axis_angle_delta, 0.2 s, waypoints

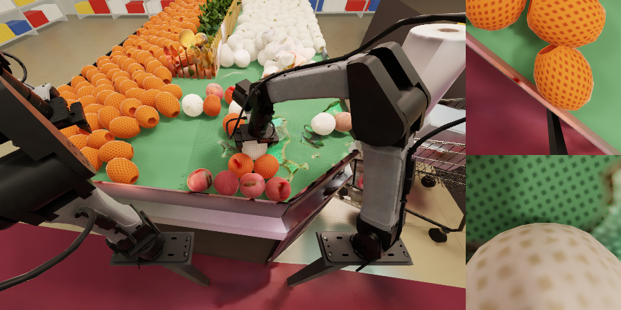R 319 -10 13, 12 9 -99, 16 -98 -7, 94. L 211 470 193, 25 14 -96, 50 -87 1, 94. Camera -121 36 511, 63 4 -78, 1 -100 -4

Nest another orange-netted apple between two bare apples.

right position: -0.1 -0.1 0.8; rotation: 0.18 0.90 0.41 0.3; gripper: 9.4
left position: 0.0 0.0 0.0; rotation: 0.40 -0.81 -0.42 0.2
